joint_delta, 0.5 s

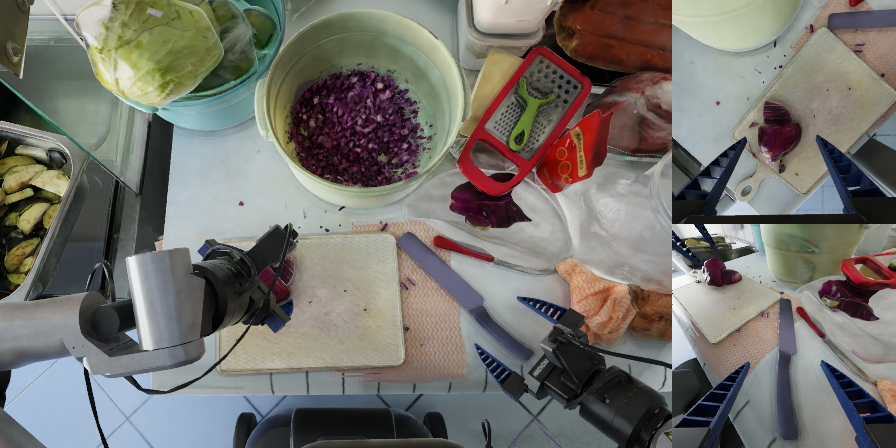R joints 54 -53 -25 -133 69 -40 18, 226 -274 48, 59 57 -58, 69 -73 -1, 102. L joints -61 70 -49 -138 -106 -81 -125, 307 112 88, 23 -25 -94, -73 -69 0, 102. Camera 199 -1 895, 24 -1 -97, -3 -100 0

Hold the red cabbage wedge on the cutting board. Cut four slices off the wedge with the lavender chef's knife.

R497499506502502503499483 L521494482504464518509500
